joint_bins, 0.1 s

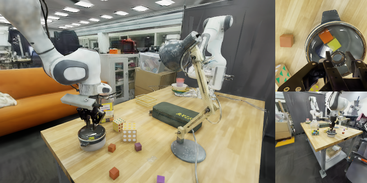R joints 8 22 -10 -131 17 152 -28, 525 -22 96, -1 7 -100, -18 98 7, 30. Camera 143 -477 440, 84 46 -29, 49 -87 1

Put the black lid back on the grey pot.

127 128 128 128 128 128 127 0
